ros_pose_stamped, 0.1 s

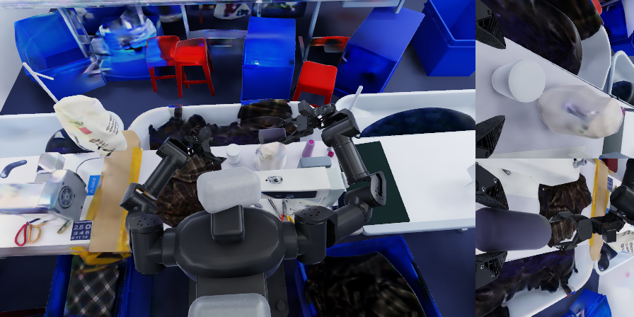R 521 -226 298, 14 75 -65, 99 -9 10, 56. L 566 24 107, 22 -74 -64, -96 -29 0, 91. Camera -188 -27 1308, 51 -1 -86, -5 -100 -2
right_pose: {position: {x: 0.5209, y: -0.2264, z: 0.2978}, orientation: {x: -0.656, y: -0.627, z: -0.339, w: 0.246}}
right_gripper: {position: 0.0557}
left_pose: {position: {x: 0.5664, y: 0.0240, z: 0.1073}, orientation: {x: 0.727, y: -0.538, z: 0.341, w: 0.255}}
left_gripper: {position: 0.0908}

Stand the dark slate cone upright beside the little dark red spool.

right_pose: {position: {x: 0.5237, y: -0.2339, z: 0.2969}, orientation: {x: -0.656, y: -0.634, z: -0.331, w: 0.239}}
right_gripper: {position: 0.0445}
left_pose: {position: {x: 0.5664, y: 0.0240, z: 0.1073}, orientation: {x: 0.727, y: -0.539, z: 0.342, w: 0.255}}
left_gripper: {position: 0.0903}
